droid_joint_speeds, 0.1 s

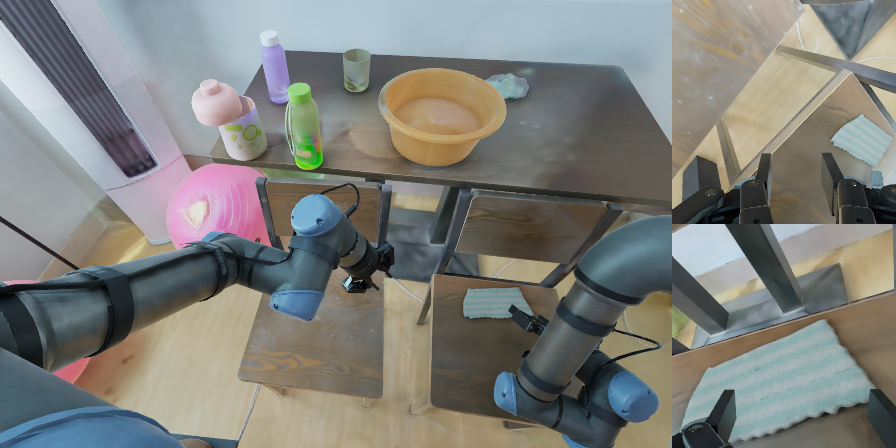R joints -107 -157 -140 74 114 8, 433 -461 46, 76 18 -62, -10 -92 -39, 87. L joints -105 -100 -127 -30 68 -60, 413 -57 237, 10 -41 -90, 63 -68 38, 36. Camera 74 -9 923, 58 8 -81, 9 -100 -4

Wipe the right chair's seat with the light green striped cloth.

[0.23, 0.27, -0.04, -0.51, -0.27, -0.21, 0.00, 0.00, 0.00, 0.00, 0.00, 0.00, 0.00, 0.60]
